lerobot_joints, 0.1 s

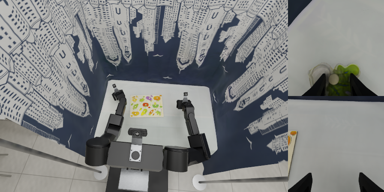R joints -18 37 15 -99 -43 -10 60, 502 -311 126, 69 15 -71, 14 -99 -8, 59. L joints 32 0 -8 61 2 42 -53, 588 258 16, 54 36 -76, 56 -83 1, 31. Camera -126 -38 1294, 49 3 -87, 8 -100 1
{"right_j1.pos": -18.4, "right_j2.pos": 36.8, "right_j3.pos": 14.8, "right_j4.pos": -98.5, "right_j5.pos": -42.6, "right_j6.pos": -10.1, "right_j7.pos": 60.3, "right_grip.pos": 59, "left_j1.pos": 32.0, "left_j2.pos": 0.2, "left_j3.pos": -8.0, "left_j4.pos": 61.2, "left_j5.pos": 2.3, "left_j6.pos": 41.9, "left_j7.pos": -53.1, "left_grip.pos": 31}

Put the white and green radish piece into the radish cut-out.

{"right_j1.pos": -18.4, "right_j2.pos": 36.8, "right_j3.pos": 14.8, "right_j4.pos": -98.5, "right_j5.pos": -42.6, "right_j6.pos": -10.1, "right_j7.pos": 60.3, "right_grip.pos": 60, "left_j1.pos": 32.4, "left_j2.pos": -0.3, "left_j3.pos": -7.9, "left_j4.pos": 61.3, "left_j5.pos": 2.3, "left_j6.pos": 41.7, "left_j7.pos": -54.1, "left_grip.pos": 30}
